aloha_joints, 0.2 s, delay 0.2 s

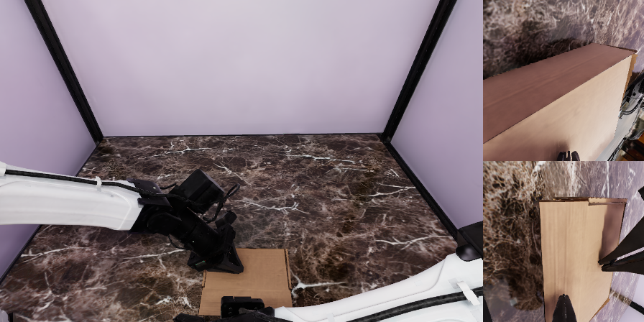R joints 99 121 91 -59 43 4, 82 12 76, 68 8 -73, 74 -4 68, 0. L joints -54 103 62 -19 32 -55, 167 16 66, -19 -64 -74, -5 -75 66, 0. Camera -87 1 580, 76 0 -65, 0 -100 -1
[-0.943, 1.802, 1.078, -0.336, 0.550, -0.968, 0.00, 1.726, 2.114, 1.592, -1.022, 0.758, 0.072, 0.00]

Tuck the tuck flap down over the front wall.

[-0.944, 1.813, 1.080, -0.339, 0.551, -0.971, 0.00, 1.716, 2.145, 1.574, -0.955, 0.773, 0.030, 0.00]
